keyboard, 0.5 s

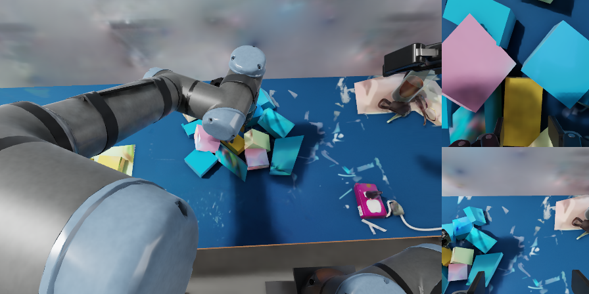R 331 349 326, 0 87 48, 100 -2 4, 88. L 52 713 402, -2 100 1, 67 1 75, 50. Camera 774, 1 89 45, 100 -1 0

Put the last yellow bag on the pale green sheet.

L> a1 f22 x3
